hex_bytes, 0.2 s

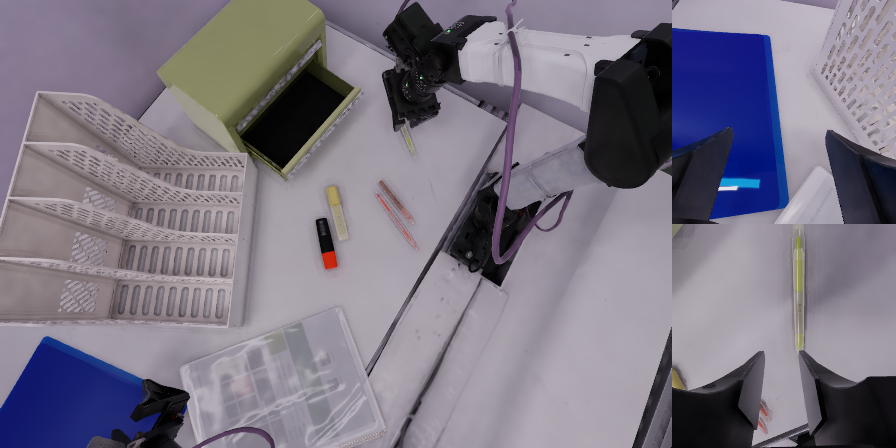R 133 671 393, -14 96 26, 96 7 28, 33. L -336 641 -142, -84 19 50, 49 -12 87, 87. Camera 736, -1 97 25, 100 1 0

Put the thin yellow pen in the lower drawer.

80A8258037D77E57D6A15800800800800800800000
